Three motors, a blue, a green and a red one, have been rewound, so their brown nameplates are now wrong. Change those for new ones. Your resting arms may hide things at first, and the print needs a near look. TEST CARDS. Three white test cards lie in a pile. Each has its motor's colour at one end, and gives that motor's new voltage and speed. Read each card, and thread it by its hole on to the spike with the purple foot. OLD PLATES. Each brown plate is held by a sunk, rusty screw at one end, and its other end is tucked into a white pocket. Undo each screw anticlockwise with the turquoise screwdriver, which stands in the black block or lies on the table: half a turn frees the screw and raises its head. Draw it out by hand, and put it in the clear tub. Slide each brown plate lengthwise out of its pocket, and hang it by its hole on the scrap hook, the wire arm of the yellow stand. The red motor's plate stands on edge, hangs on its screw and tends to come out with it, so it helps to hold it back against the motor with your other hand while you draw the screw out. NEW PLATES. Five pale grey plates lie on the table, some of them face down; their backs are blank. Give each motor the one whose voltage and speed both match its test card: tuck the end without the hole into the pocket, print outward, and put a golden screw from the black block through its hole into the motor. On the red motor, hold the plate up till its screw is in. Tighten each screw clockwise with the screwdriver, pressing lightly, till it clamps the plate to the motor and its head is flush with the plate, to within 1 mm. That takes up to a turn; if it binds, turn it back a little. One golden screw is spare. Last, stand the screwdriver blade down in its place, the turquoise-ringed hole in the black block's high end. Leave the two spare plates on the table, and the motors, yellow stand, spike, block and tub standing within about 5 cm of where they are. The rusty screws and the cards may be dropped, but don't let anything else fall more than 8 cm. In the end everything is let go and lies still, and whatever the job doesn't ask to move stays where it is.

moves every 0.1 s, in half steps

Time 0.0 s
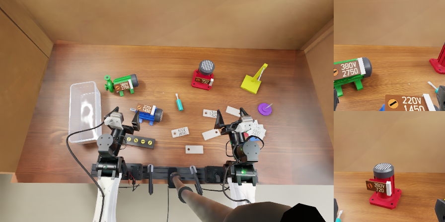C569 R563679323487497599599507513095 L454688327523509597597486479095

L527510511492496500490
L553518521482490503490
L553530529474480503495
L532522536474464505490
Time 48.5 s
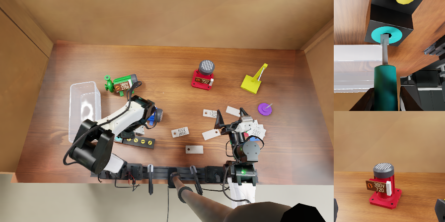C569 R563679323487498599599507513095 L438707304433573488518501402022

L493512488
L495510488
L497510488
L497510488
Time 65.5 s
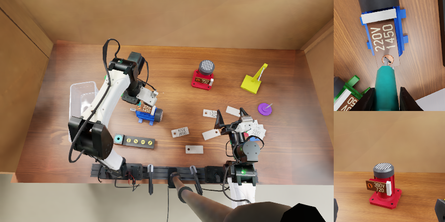C569 R563679323487498599599507513095 L464691338502600501463502407022

L494506498
L494504498
L494504498
L494504498
L494504498
L494504498
L496504498
L496504500
L496504500
L496504500
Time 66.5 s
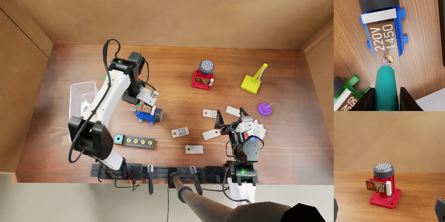C569 R563679323487498599599507513095 L464691338501600501463502407022

L496504500
L498504498
L498504498
L498504498
L498504500
L498504500
L498504500
L490502496496500504490
L482500493494500508490
L482500495494500508490
L480500495494500508490
L486498499498500506490
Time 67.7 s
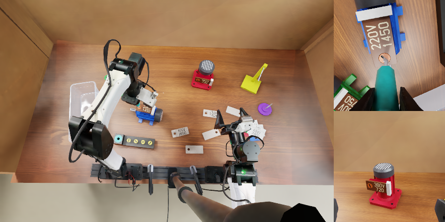C569 R563679323487498599599507513095 L463691337499600500463500407022

L484498499498500506490
L482498497496500508490
L482498497496500508490
L482498499498500508490
L488500501498500504490
L494500502498500502490
L498502506500500498490
L504504508500500494490
L504504506500500494490
L504502506
L504502506502500494490
L504502506
L504502504
L504502502
L504500502
L504500502
L504502502
L504502502
L504502502
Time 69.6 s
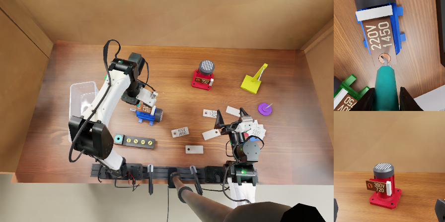C569 R563679323487498599599507513095 L463692337499600500463500407022

L504502502
L504502502
L504502502
L504504504
L502506504500498496490
L502504504500474496490
L502504506500452496490
L502504506500432496490
L502504506500422496490
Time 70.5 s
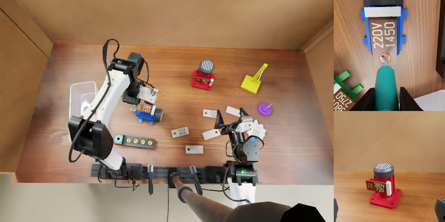C569 R563679323487498599599507513095 L463692337500600500482500402022

L502504506500416496490
L502504506498414496490
L502502506498412496490
L502502508498410498490
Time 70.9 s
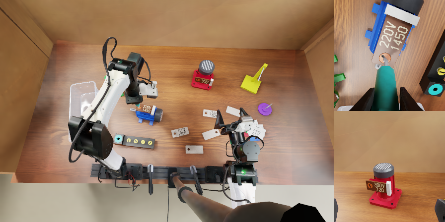C569 R563679323487498599599507513095 L463692337500600501520500402022

L502502508498410498490
L502502510500410498490
L502502510500410498490
L500502510498410498490
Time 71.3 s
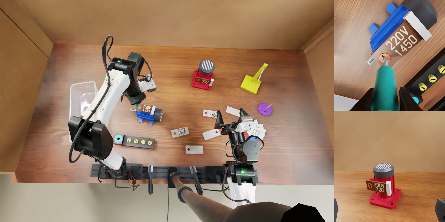C569 R563679323487498599599507513095 L463692337500600501558500418022

L500502510498412498490
L501502512500412498490
L500502510500410498490
L498502510498410498490
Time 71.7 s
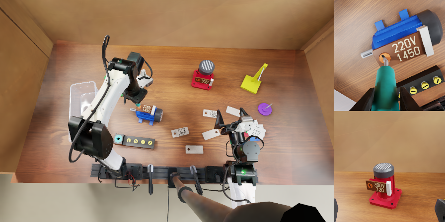C569 R563679323487498599599507513095 L463691337500600501585500447022

L498502508498410498490
L498502510498410498490
L498502510498410498490
L498504510498410498490
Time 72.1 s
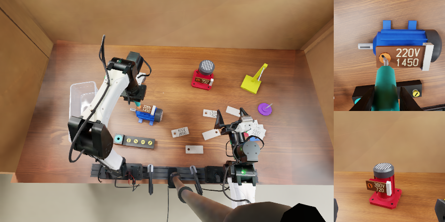C569 R563679323487498599599507513095 L463691338501600501599499486022

L498502510498410500490
L496502508498410500490
L496502508498410500490
L496504508498412500490
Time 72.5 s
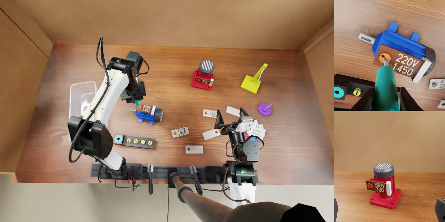C569 R563679323487498599599507513095 L463691338501600501597499526022

L496504508498412500490
L496504508498410500490
L496504506498410500490
L496504506498410500490
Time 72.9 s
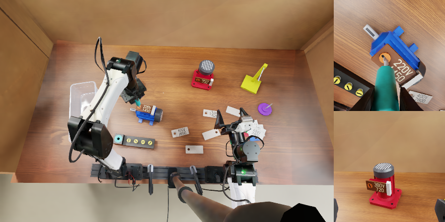C569 R563679323487498599599507513095 L463691338501600501578499562022

L496504506496410500490
L496504504496410500490
L496504504498410500490
L496504504498410500490
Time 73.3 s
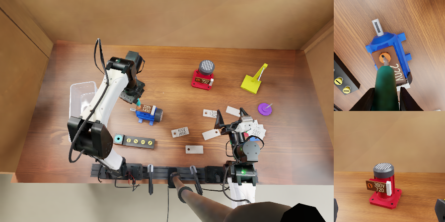C569 R563679323487498599599507513095 L463691338501600501547499588022

L496504504496410500490
L498504502496410498490
L498504502498412500490
L498504502498412500490
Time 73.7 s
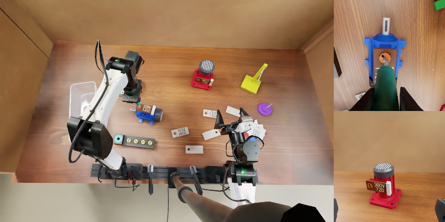C569 R563679323487498599599507513095 L462691338501600501509499600022

L498504502498434500490
L498504502498458500490
L498504502498476500490
L498504502498486500490
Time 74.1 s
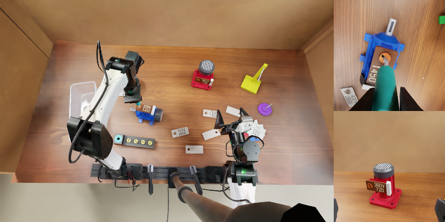C569 R563679323487498599599507513095 L462690338501600501489499599022

L498504502498490500490
L500504502498492500490
L498504502498492500490
L498504502498494500490
